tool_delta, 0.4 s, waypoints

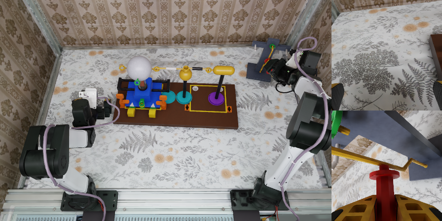R 393 814 663, -36 52 77, 68 72 -16, 15. L -324 883 556, -8 43 90, 99 10 5, 93. Camera 959, -2 87 50, 100 3 0

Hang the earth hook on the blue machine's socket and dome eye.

R462462448500505499485 L500500500
